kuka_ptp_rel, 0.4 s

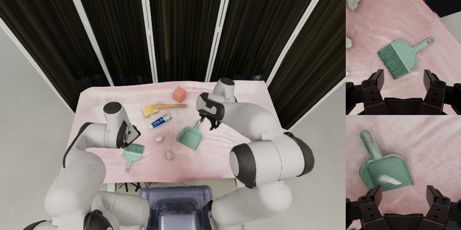R joints 12 -1 -7 -136 13 127 0, 454 -173 185, -15 17 -97, -75 -66 0, 62. L joints -8 -35 10 -162 8 127 85, 330 262 231, -1 1 -100, -72 70 1, 56. Camera -99 28 1200, 52 0 -85, -1 -100 0

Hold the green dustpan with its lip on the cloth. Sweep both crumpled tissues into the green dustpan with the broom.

R: PTP_REL {A1 0.00, A2 11.03, A3 1.17, A4 10.38, A5 1.66, A6 -3.77, A7 -9.56}
L: PTP_REL {A1 -1.91, A2 2.82, A3 3.16, A4 -1.41, A5 2.25, A6 4.54, A7 10.71}
L: GRIP(55.5)
